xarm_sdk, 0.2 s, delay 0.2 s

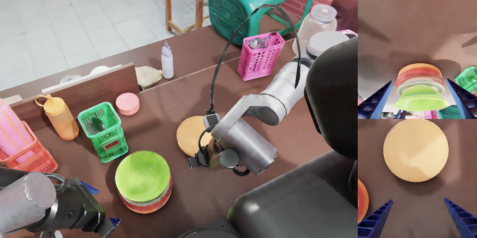R 306 -9 71, 41 -8 -91, -20 -98 0, 99. L 302 315 88, 11 -36 -93, 95 30 0, 100. Camera 25 242 783, 52 -26 -81, -44 -90 0
right.set_servo_cartesian([305.6, -8.9, 70.7, -179.9, -24.5, -11.6])
right.set_gripper_position(817)
left.set_servo_cartesian([302.1, 315.3, 88.1, -179.8, 22.3, 107.4])
left.set_gripper_position(826)

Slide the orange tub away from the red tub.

right.set_servo_cartesian([315.9, -8.9, 53.9, -180.1, -26.1, -11.5])
right.set_gripper_position(831)
left.set_gripper_position(832)
